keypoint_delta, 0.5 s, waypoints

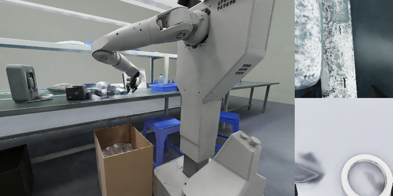R 111 -390 1701, -48 54 69, 82 0 57, 89. L -168 185 1203, -28 89 38, 84 3 54, 50. Camera 206, 0 20 98, 100 0 0

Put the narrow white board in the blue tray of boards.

R500501499496498499504498505 L498511500506502500498501496
